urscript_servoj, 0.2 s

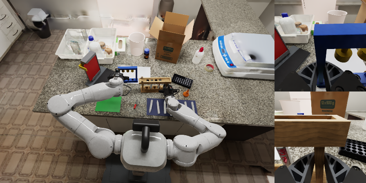R joints -45 -33 21 -111 72 3 -46, 570 -173 64, 96 10 -25, 10 -99 0, 14. L joints -39 -32 32 -123 -137 5 63, 529 208 217, 84 9 -54, 11 -99 0, 12. Camera -166 30 1079, 54 3 -84, 8 -100 1
servoj([-0.7907, -0.5717, 0.3608, -1.9353, 1.2532, 0.0548, -0.8003]) # right
rq_move(215) # right
servoj([-0.6842, -0.5667, 0.5672, -2.1535, -2.3850, 0.0839, 1.1055]) # left
rq_move(221) # left

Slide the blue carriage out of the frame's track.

rq_move(255) # right
servoj([-0.6875, -0.5566, 0.5700, -2.1558, -2.3784, 0.0886, 1.1028]) # left
rq_move(255) # left
